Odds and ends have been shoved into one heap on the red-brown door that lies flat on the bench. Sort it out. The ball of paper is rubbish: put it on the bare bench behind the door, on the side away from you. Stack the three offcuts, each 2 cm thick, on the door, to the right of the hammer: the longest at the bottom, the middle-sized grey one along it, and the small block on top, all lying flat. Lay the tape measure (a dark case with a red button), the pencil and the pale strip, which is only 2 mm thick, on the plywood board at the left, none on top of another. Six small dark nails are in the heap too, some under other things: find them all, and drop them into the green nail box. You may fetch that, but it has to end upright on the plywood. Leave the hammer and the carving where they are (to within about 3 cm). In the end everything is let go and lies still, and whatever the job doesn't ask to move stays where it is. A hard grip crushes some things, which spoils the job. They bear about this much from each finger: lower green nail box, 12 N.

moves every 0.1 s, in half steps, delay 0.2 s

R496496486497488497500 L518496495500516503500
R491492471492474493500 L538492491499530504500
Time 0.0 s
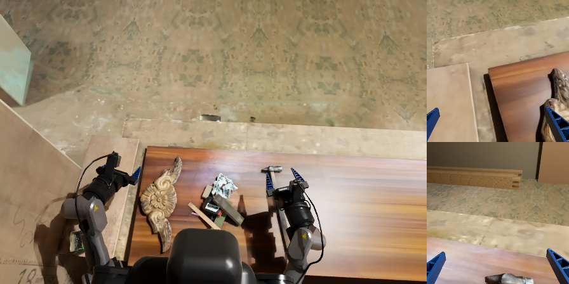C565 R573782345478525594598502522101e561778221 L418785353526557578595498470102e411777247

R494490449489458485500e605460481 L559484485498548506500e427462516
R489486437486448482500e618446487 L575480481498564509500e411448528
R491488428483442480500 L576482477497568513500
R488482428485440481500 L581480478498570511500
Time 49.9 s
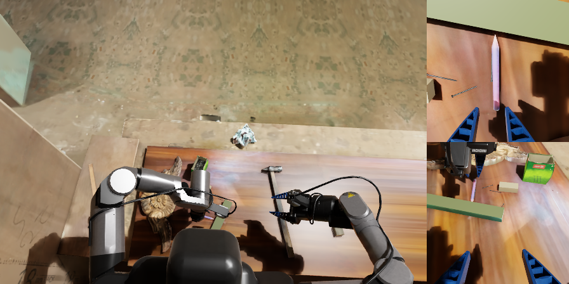C565 R560778309422559518523500597052e612698242 L491813309499600496474496404025e436712308

L498544493
L498526493e494528498
L501512496498500499492e493518499
L501506493498500499492
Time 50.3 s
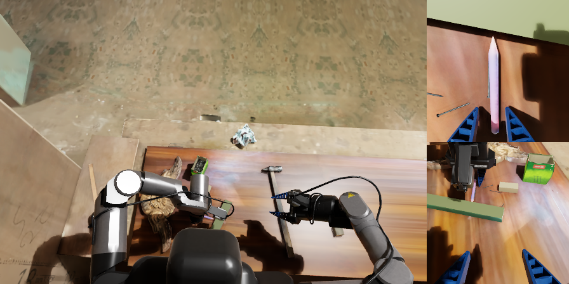C565 R560778309422559518523500597052e612698242 L490821309499600496474496404025e436717308

L500502497500500500486
L498502499500500500488
L501500498500500500491
L501500498500500500494
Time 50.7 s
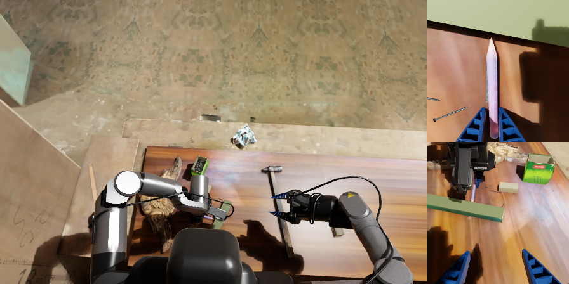C565 R560778309422559518523500597052e612698242 L490822308499600495474495404008e436719308

L501500498500500500495
L501500498500500500495
L500482500
L500464500
L502452504
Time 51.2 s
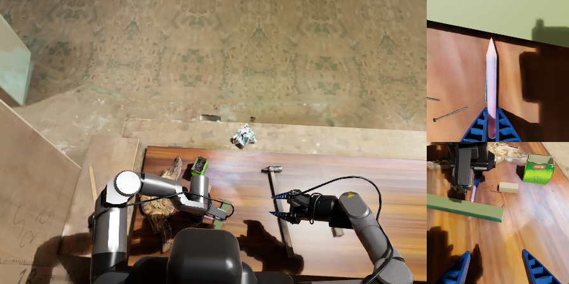C565 R560778309422559518523500597052e612698242 L490821308499600495474495404007e436717308

L500450503
L500468503
L500488503
Le493506499
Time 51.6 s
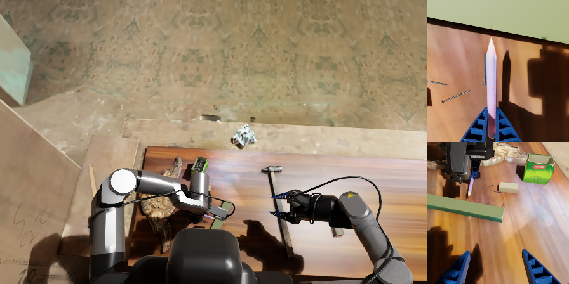C565 R560778309422559518523500597052e612698242 L490813308499600496474496404007e435714308

Le492506501
hold
hold
hold
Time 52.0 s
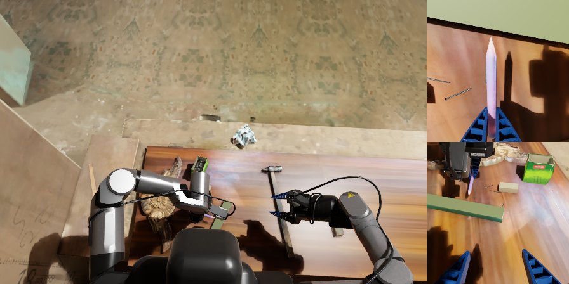C565 R560778309422559518523500597052e612698242 L490812308499600496474496404007e433713308

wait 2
R482510500506490490500 L486480504498502499494
R465520501513480479500 L472458510
R435528501519464469500 L430460529503508500494
R418538502526454459500 L396474539504516498494
R404536503527446457500 L374490543503516500494
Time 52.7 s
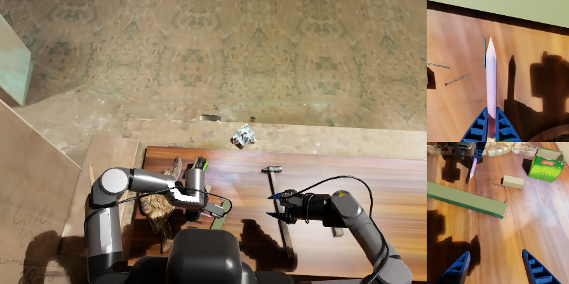C565 R555783309430570513509491599052e612700245 L483807310500600495470495405007e425710307

R403536498524444457500 L371500541501516498494
R403538492523442459500 L371502541501514498494e396502454
R404540485520440459500 L369502542502514501494e406504449
R405540475514438459500 L371502541502514501494
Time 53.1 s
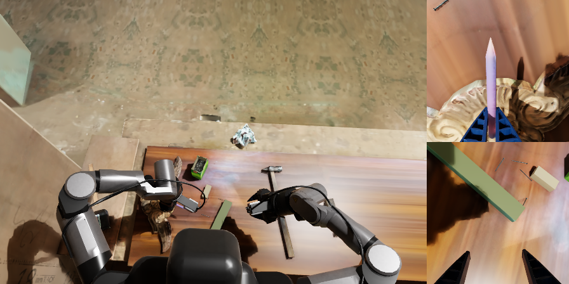C565 R538793308454589503465479591052e608709258 L457805319500600497457497410007e405706300

R406540468510436461500e413570623 L369502542503514500494
R410542463506436463500e390562619 L371502541501514498494
R411546459503438463500 L369502542500514500494
R436546470503454473500 L369500542502512501494
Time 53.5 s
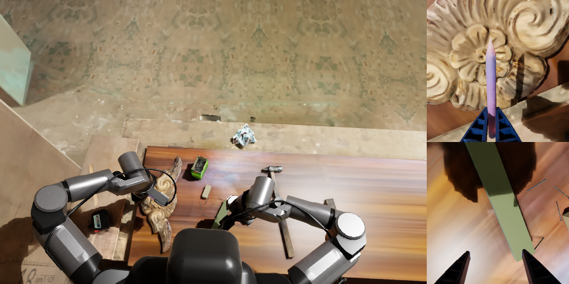C565 R521802302482598496425489565052e593720280 L431805328500600498445499416007e390706290

R455544479500468482500 L368500541503512500494e464514463
R484526491501486490500e451482531 L372510539501514498494e473524471
R493508496e477460520 L378518536500512500494
R505498507 L407546527500508500494
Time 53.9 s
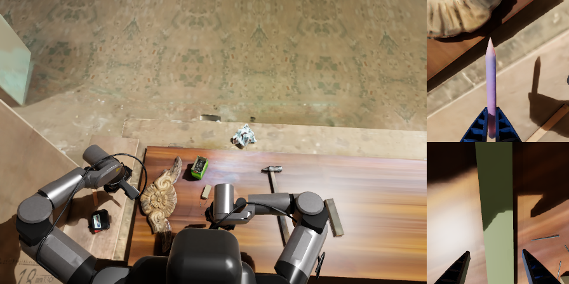C565 R510811297498600494411501545052e576726293 L404806337500600499435500424007e384707284

R503498503 L435572523501506498494
L473590506
Re491470508 L491592498
Re489466509 L501572496
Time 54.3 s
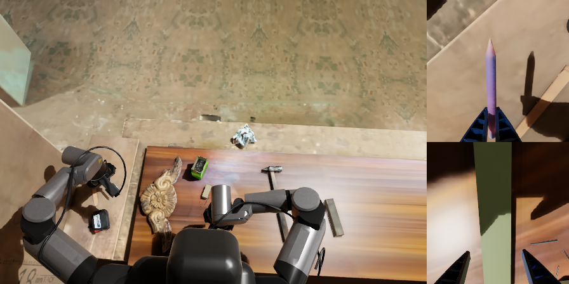C565 R511810298499600495410501545052e574721295 L389818342501600500432501427007e384715284

R503498505 L498550496
L500524500
L503510497
L501504498499500502514
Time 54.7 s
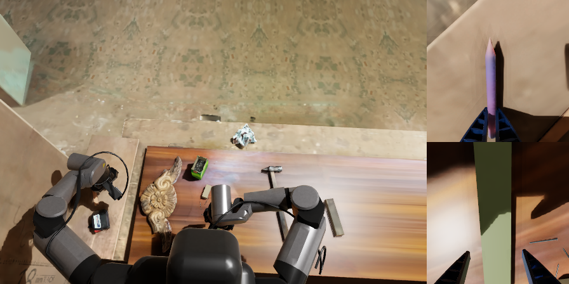C565 R511810298499600495411501545052e573718296 L390828341501600500432501427007e386721286

Re489474506 L501502498499500502514
Re492476506 L501502498500500500511e497508495
R503500503 Le497508495
R500500500
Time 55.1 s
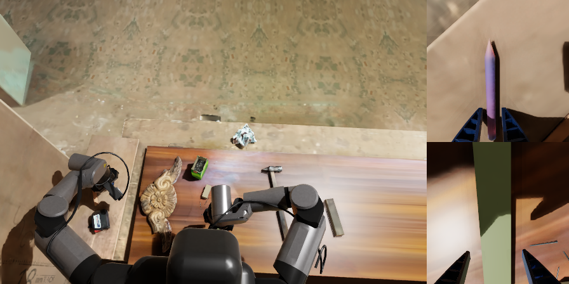C565 R511810298499600495411501545052e573716296 L390828341500600500432500427020e387722286

hold
hold
hold
hold
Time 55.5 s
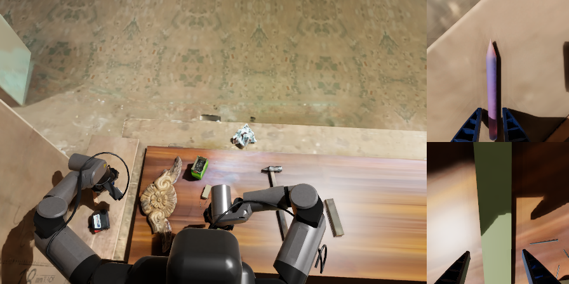C565 R511810298498600495411501545052e572716296 L390829341501600500432500427020e386723286

hold
hold
hold
R501524498 L500470500
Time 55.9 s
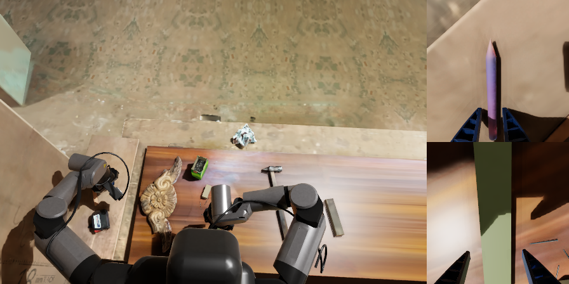C565 R511810298498600495411501545052e572716296 L390829341501600500432500427020e386722285

R500546497498498499500 L500442500
R501548490 L505396510
R498538493 L513370509501498496500
R500520494500500500460 L554374502496488478495
